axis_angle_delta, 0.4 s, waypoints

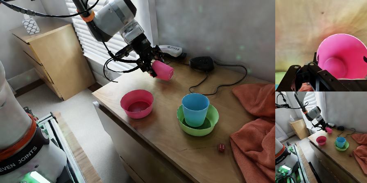R 529 99 38, 16 -57 -80, 96 27 -1, 74. Camera 124 -398 450, 38 69 -62, 79 -59 -16

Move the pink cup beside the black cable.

position: 0.3 0.0 -0.9; rotation: -0.88 -0.48 -0.04 2.6; gripper: 8.8
